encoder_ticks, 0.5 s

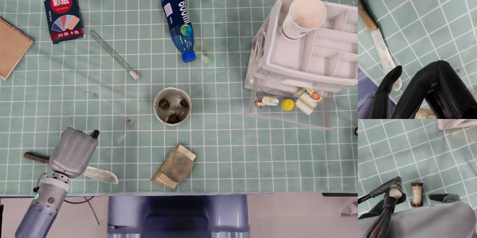R joints 24 -72 -5 -51 -71 37 21, 406 -553 57, 8 30 -95, 96 -27 0, 42, tips 0 92 123, -12 127 146, -13 78 80, -33 85 79, -50 86 72. L joints -52 -78 15 -116 43 82 64, 346 243 79, 3 -2 -100, 89 -45 4, 54, tips 17 88 127, 35 133 145, 29 86 80, 43 86 70, 61 88 61. Camera 347 -27 801, 11 2 -99, 3 -100 -2
2327,1226,1990,1470,1240,2471,2288,42,0,92,123,-12,127,146,-13,78,80,-33,85,79,-50,86,72,1452,1158,2214,726,2534,2980,2776,54,17,88,127,35,133,145,29,86,80,43,86,70,61,88,61

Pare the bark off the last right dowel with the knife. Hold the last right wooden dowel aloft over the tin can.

2327,1226,1990,1470,1240,2471,2288,50,1,93,122,-12,127,146,-13,78,80,-33,85,79,-50,86,72,1607,1158,2253,765,2550,3047,2719,51,17,88,127,35,133,145,29,86,80,43,86,70,61,88,61
